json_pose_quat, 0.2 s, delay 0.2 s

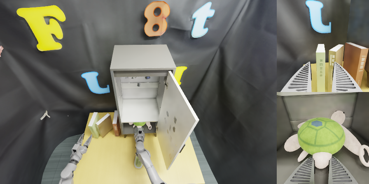R 652 -19 153, 88 -4 -46, -7 -100 -5, 41. L 532 467 261, 97 -17 -17, -17 -99 0, 66. Camera -54 39 1400, 70 -5 -71, -6 -100 1
{"right": {"position": [0.652, -0.019, 0.153], "rotation": [0.003, -0.854, 0.044, -0.518], "gripper": 0.041}, "left": {"position": [0.532, 0.467, 0.261], "rotation": [0.055, 0.762, -0.066, 0.642], "gripper": 0.066}}

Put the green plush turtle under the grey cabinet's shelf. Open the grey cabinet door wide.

{"right": {"position": [0.651, -0.019, 0.151], "rotation": [0.004, -0.856, 0.043, -0.515], "gripper": 0.000}, "left": {"position": [0.543, 0.473, 0.261], "rotation": [0.054, 0.762, -0.063, 0.642], "gripper": 0.068}}
